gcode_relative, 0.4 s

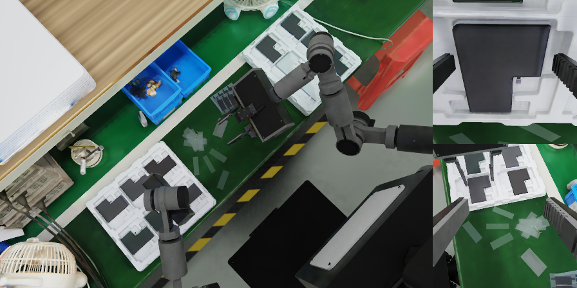R 442 2 269, 23 65 -73, 96 -28 5, 56. L 435 209 25, 0 -17 -98, 100 -2 0, 72. Camera 268 208 1187, 18 -17 -97, -70 -72 0

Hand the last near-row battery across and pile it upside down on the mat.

T1 G91 G1 X7.4 Y2.8 Z-1.8 A8.5 B-1.5 C4.8 S55.6
T2 G91 G1 X0.2 Y0.7 Z-10.0 A0.0 B0.0 C0.0 S67.9
